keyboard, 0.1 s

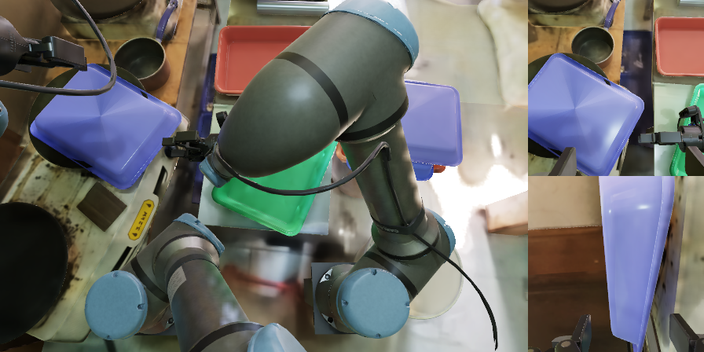R -280 792 346, -100 4 1, 4 100 -5, 68. L -342 416 327, 2 90 44, 100 -2 -1, 88. Camera 945, -2 95 31, 100 2 0

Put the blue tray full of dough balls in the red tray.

R> a6 x3
